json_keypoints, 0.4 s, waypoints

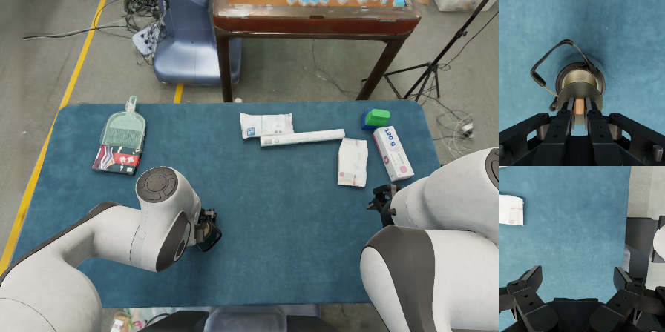R 331 -254 313, 1 -1 -100, -100 -1 -1, 85. L 370 159 116, 0 -1 -100, -13 99 -1, 11. Camera 234 4 876, 38 1 -93, 4 -100 0
{"right": {"points": [330.0, -252.6, 433.2, 383.4, -253.3, 313.6, 278.5, -254.2, 312.8]}, "left": {"points": [370.8, 160.4, 236.4, 368.5, 174.1, 116.3, 372.4, 143.7, 116.6]}}

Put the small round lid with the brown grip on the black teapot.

{"left": {"points": [358.7, 155.9, 221.5, 357.5, 165.5, 101.5, 360.3, 145.3, 101.6]}}
